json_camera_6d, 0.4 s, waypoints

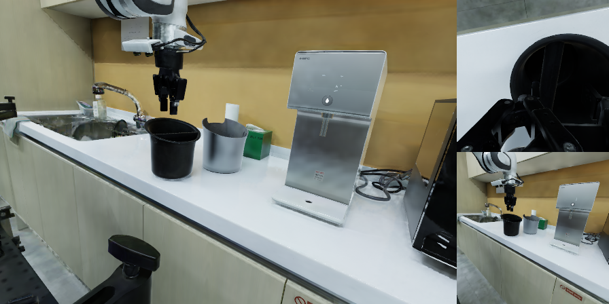R -172 -121 665, -9 94 33, -70 -30 65, 50. Camera 290, 10 -96 -27
{"arm": {"position": [-0.172, -0.121, 0.665], "rotation": [-0.711, 0.172, -0.682, -0.697, -0.303, 0.650], "gripper": 0.050}}

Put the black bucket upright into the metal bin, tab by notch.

{"arm": {"position": [-0.148, -0.116, 0.686], "rotation": [-0.786, 0.178, -0.592, -0.612, -0.353, 0.707], "gripper": 0.050}}
